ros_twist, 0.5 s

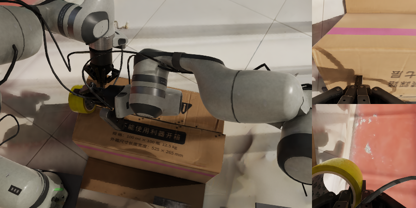R 307 328 374, 5 97 -22, 1 22 98, 15. L 385 280 290, -43 3 -90, -7 -100 0, 0. Camera -38 15 1151, 40 6 -91, 15 -99 0

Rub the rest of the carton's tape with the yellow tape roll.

right_twist: {linear: {x: -0.001, y: -0.001, z: -0.023}, angular: {x: 0.00, y: 0.01, z: 0.00}}
right_gripper: {position: 0.000}
left_twist: {linear: {x: 0.000, y: 0.000, z: 0.000}, angular: {x: 0.00, y: 0.00, z: 0.00}}
left_gripper: {position: 0.000}
